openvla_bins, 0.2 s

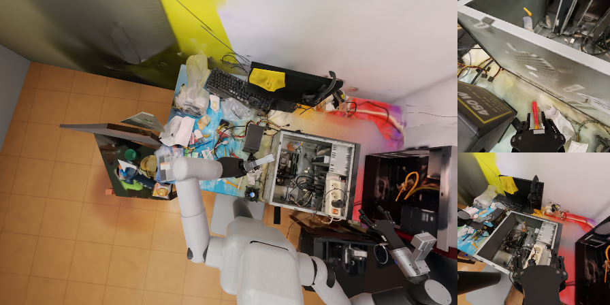R 581 239 680, -15 -74 65, 99 -17 3, 70. L 185 61 1071, 46 -9 88, 35 93 -9, 28. Camera 1111, 0 -10 -100

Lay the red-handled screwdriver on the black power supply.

128 128 128 128 128 128 255 128 128 130 128 128 128 100
